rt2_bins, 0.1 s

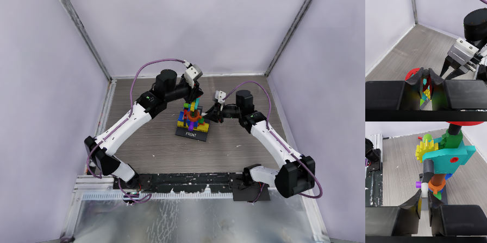R 269 -82 239, 24 93 -27, 97 -25 0, 14. L 314 -50 368, 49 -83 -25, -86 -50 0, 13. Camera -164 11 956, 49 2 -87, -1 -100 -3

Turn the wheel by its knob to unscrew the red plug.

0 128 128 128 128 128 128 255 128 128 128 128 128 128 255
